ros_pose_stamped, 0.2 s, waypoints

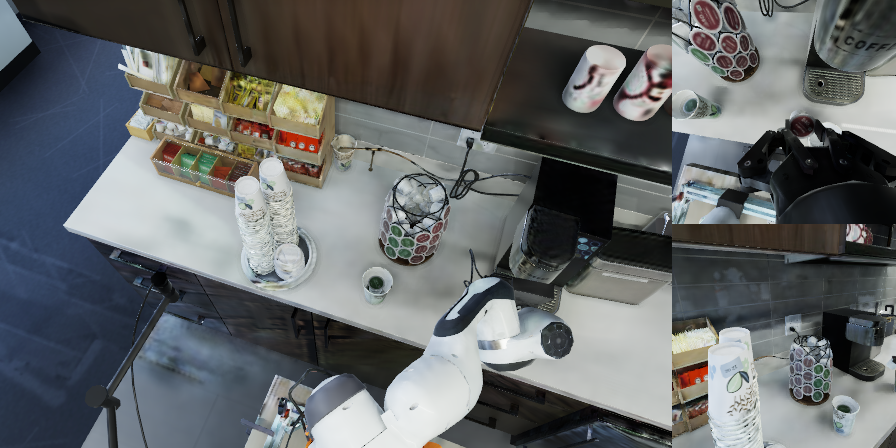R 431 -227 184, 46 16 -87, 17 -98 -9, 47. Camera -126 11 1337, 49 19 -85, 36 -93 0
pose: {position: {x: 0.4306, y: -0.2274, z: 0.1844}, orientation: {x: -0.965, y: -0.073, z: -0.243, w: 0.063}}
gripper: {position: 0.0466}

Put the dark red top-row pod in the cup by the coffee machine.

pose: {position: {x: 0.4234, y: -0.2695, z: 0.1821}, orientation: {x: -0.986, y: -0.041, z: -0.155, w: 0.037}}
gripper: {position: 0.0369}
